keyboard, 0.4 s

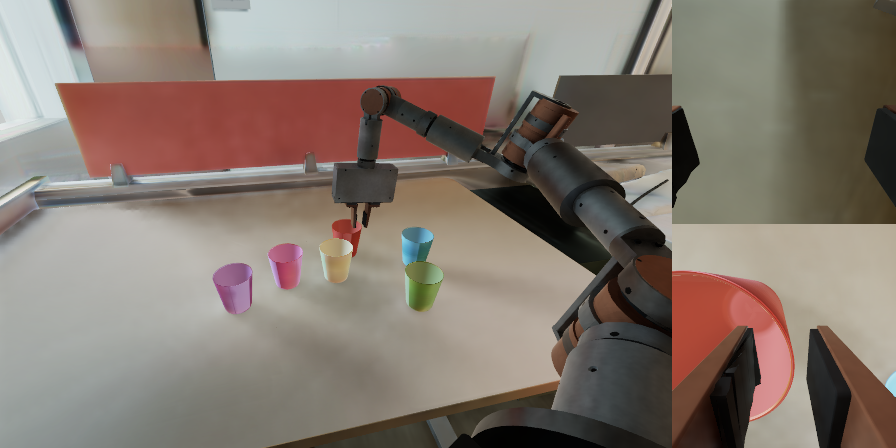R 61 384 708, -7 100 -3, 98 7 19, 21. L -621 949 -70, -31 91 27, 80 9 59, 72. Base. Head -36 29. Camera 476, 0 48 87, 100 0 0

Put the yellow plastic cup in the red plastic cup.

R> d2 r10 s1 z6 L> x1
